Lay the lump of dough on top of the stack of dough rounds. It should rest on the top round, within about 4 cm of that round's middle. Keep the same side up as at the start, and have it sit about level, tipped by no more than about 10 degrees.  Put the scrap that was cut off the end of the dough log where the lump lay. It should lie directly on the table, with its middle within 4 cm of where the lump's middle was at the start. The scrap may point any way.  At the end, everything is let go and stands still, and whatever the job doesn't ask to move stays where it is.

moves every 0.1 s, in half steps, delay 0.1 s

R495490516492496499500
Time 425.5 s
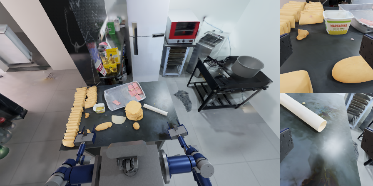C551 R578767369493539592595474518086e604747232 L377760357491534594599499510086e390749214

R483472535486490501500 L502506498
R476458552482486501500 L502506498
R472454560476482500500 L502504498
R471446566476480500500
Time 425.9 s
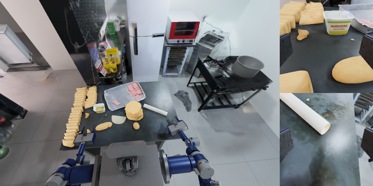C551 R575763376486552584593478529086e610751250 L377760357491534594599499510086e390749214

R473446566476482500500
R475446564476482500500
R475448562476482500500
R485466537488490501500
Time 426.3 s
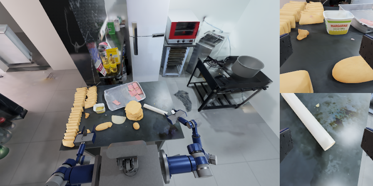C551 R569752392474569568588488546087e617748289 L377760357491534594599499510086e390749214

R495484512
R496496500
R496496500
R498496500
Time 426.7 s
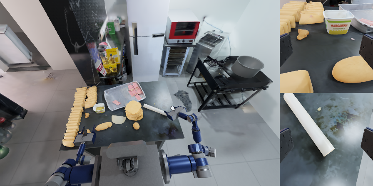C551 R569751394473569567588488547087e618745298 L377760357491534594599499510086e390749214

R498496498
R498496500
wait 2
R496502500e498500502
R482510499496500502500e492502505
R466518497492500505500e485504511
R448524494491500509500e479506512
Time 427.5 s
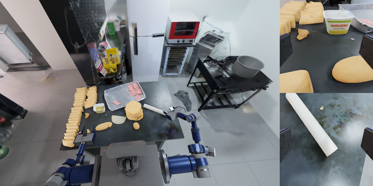C551 R565753393472571565587491548087e616745299 L377760357491534594599499510086e390749214

R432530491487500511500e473506516
R419532488485500509500e466504526
R407532483485498509500e460504527
R395534476485496509500e456504529
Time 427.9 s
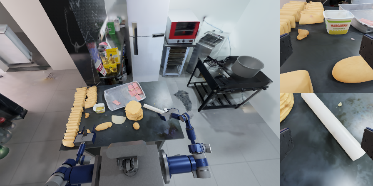C551 R547760390466575557587503548087e609746303 L377760357491534594599499510086e390749214

R390532470486496505500e456500531
R388528464486494503500e453496535
R389524460488492501500e453494535
R393522456492492497500e453492535
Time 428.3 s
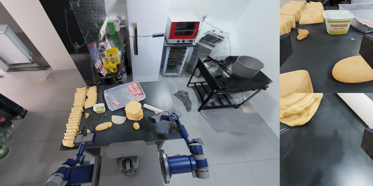C551 R523767382462580547585511551087e599746310 L377760357491534594599499510086e390749214

R399520452496492496500e453488533
R407516453498492494500e455486533
R419512454501492492500e457484533
R431508459505492492500e464484529
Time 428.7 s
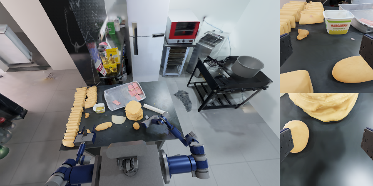C551 R503771371463582543583509555086e590743317 L377760357491534594599499510086e390749214

R443508464507492492500e468484524
R454506469507494492500e472486522
R466504475506496494500e479488516
R475502484506496496500e485490513
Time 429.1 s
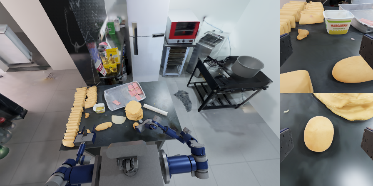C551 R494772365465582544581503559086e584741321 L377760357491534594599499510086e390749214

R487502491e491494507
R496500498e498498502
hold
hold
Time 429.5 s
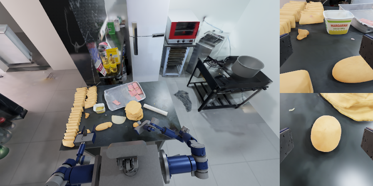C551 R491773363465582546580501560086e583740322 L377760357491534594599499510086e390749214

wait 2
R495520508500498498500
R489538513
R493524508
R494522506
R491528509
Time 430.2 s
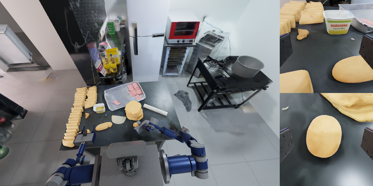C551 R489778366465582546580500560086e582740321 L377760357491534594599499510086e390749214

R493528508
R496514506
R498512504
R498514504
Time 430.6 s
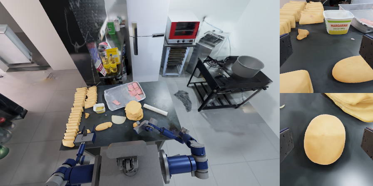C551 R488782368465582546580500560086e582741320 L377760357491534594599499510086e390749214

R498514504
R498510504
R498510502
R498510502
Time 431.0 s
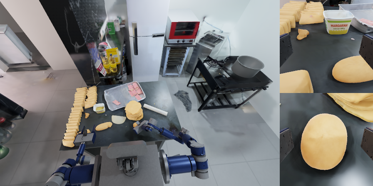C551 R488785368466582546580500560086e582742320 L377760357491534594599499510086e390749214

R498508502
R498508504
R498506502
R500502500502498500461
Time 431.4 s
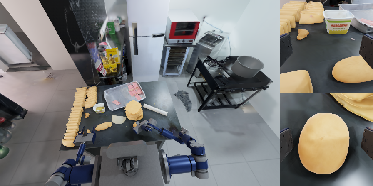C551 R487787369466582546580500560086e582742319 L377760357491534594599499510086e390749214

R500500500502498500461
R500500500500500500484
R500500500500500500489
R500500500500500500490
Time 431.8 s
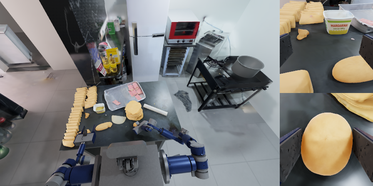C551 R487787369465581546579500561058e582742319 L377760357491534594599499510086e390749214

R500500500500500500490
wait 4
R500476500
R500452500
R500438504
R497430508
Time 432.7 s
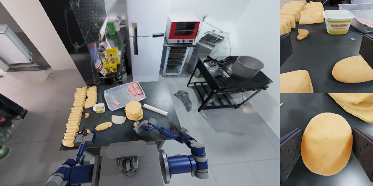C551 R488780368466583545579499561058e580740322 L377760357491534594599499510086e390749214

R495436518
R494442530
R493450540
R493456546
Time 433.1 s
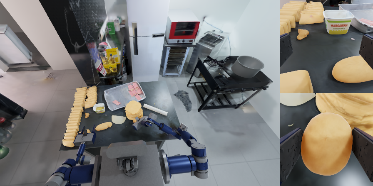C551 R486767374465582546579499561058e577734328 L377760357491534594599499510086e390749214

R492462548
R490466551
R490472555
R490476557
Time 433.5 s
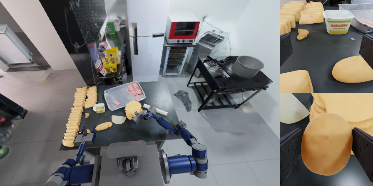C551 R485760385466582546579499561058e573728333 L377760357491534594599499510086e390749214

R489482561
R487488565
R490492555
R490494555
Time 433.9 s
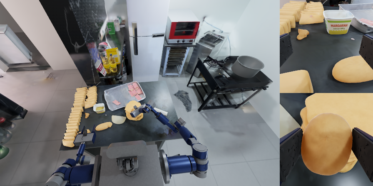C551 R483758397466582546579499561058e570723336 L377760357491534594599499510086e390749214

R487494563
R490494553
R493500544
R493506542
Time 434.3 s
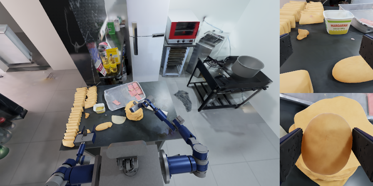C551 R481757409466582545579499561058e565718339 L377760357491534594599499510086e390749214

R493506536
R495502518
R497508510
R497516510
